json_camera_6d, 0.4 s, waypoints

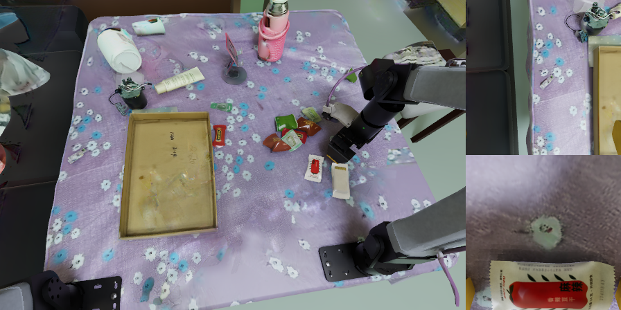R 304 -26 635, -4 43 90, 74 -60 32, 89. L -377 -89 285, -10 -8 99, 99 -7 9, 93. Camera 559, 5 -42 -90
{"right": {"position": [0.304, -0.026, 0.635], "rotation": [-0.677, -0.676, 0.292, 0.735, -0.597, 0.322], "gripper": 0.089}, "left": {"position": [-0.377, -0.089, 0.285], "rotation": [-0.067, -0.994, -0.085, 0.993, -0.075, 0.090], "gripper": 0.093}}

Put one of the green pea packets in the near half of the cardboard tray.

{"right": {"position": [0.307, -0.049, 0.603], "rotation": [-0.682, -0.672, 0.288, 0.730, -0.598, 0.331], "gripper": 0.087}, "left": {"position": [-0.376, -0.089, 0.284], "rotation": [-0.067, -0.994, -0.085, 0.993, -0.075, 0.090], "gripper": 0.093}}
